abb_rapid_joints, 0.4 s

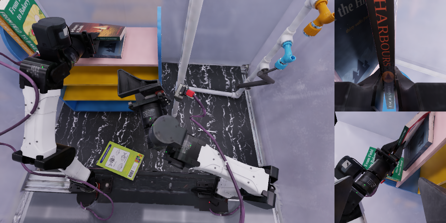R joints 71 85 93 8 54 61, 251 61 511, 95 27 17, 23 -22 -95, 96. L joints -12 101 139 -60 -14 -95, 451 218 481, 93 5 -36, 36 2 93, 14. Camera -28 -41 903, 44 0 -90, 4 -100 2
T_ROB_R: MoveAbsJ [71.2,84.6,92.8,7.7,54.1,61.4], vmax, fine, tool0;
T_ROB_R: g_MoveTo 95.8;
T_ROB_L: MoveAbsJ [-12.0,101.0,138.6,-59.6,-14.2,-95.5], vmax, fine, tool0;
T_ROB_L: g_MoveTo 13.5;

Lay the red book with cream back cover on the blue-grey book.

T_ROB_R: g_MoveTo 96.4;
T_ROB_L: MoveAbsJ [-9.4,103.5,139.8,-57.3,-11.8,-94.9], vmax, fine, tool0;
T_ROB_L: g_MoveTo 0.0;
